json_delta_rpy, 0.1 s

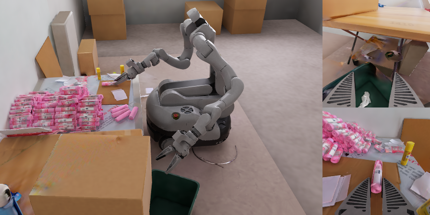R 562 -64 28, 86 8 -50, 10 -100 1, 32. L 303 763 -39, 75 28 -59, 35 -94 -1, 103. Base. Camera 430 1846 1084, -9 -82 -56, -99 11 0

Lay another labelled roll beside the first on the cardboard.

{"right": {"position": {"x": -1.3, "y": -0.1, "z": 6.3}, "rotation": {"roll": 0.0, "pitch": -0.3, "yaw": -0.6}, "grip": 0.27}, "left": {"grip": 0.87}}
